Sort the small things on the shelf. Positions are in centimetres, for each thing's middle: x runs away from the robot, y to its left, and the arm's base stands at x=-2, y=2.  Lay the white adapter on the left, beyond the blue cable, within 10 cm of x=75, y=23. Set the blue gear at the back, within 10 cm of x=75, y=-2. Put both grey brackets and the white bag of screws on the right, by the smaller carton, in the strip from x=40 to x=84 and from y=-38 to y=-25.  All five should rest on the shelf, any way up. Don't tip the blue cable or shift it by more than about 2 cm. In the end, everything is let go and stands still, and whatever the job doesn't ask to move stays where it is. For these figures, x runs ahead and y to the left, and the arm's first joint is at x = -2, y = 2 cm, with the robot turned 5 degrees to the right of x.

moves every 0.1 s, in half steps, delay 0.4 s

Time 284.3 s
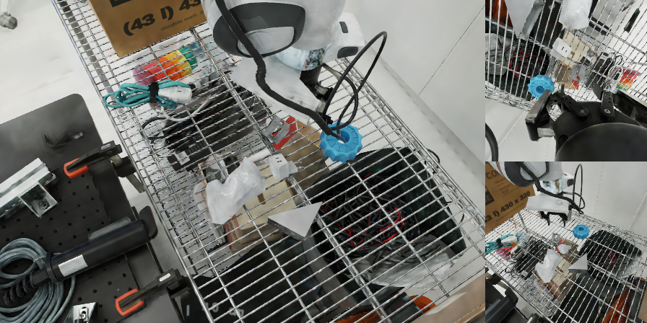C566 R521658353500600501417499556071e427529315

R497498497
hold
R504502500
R504504500
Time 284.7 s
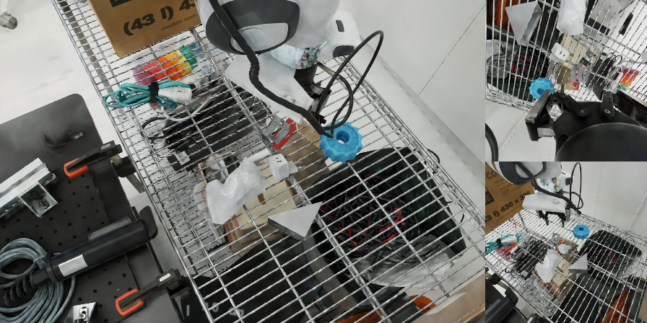C566 R519656352500600500419500559071e426526315

R504504500
R504504500
R504504502
R504504502
R504504502
R504504502
R504528502
R505554503498496499500
R505576504
R506590507
R509592509
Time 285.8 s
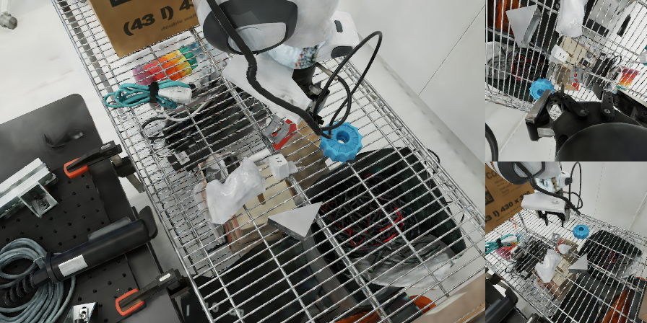C566 R519656352500600500419499559071e425526315

R513586510
R514566513507498499500
R516550514507498499500
R515530516509498500500
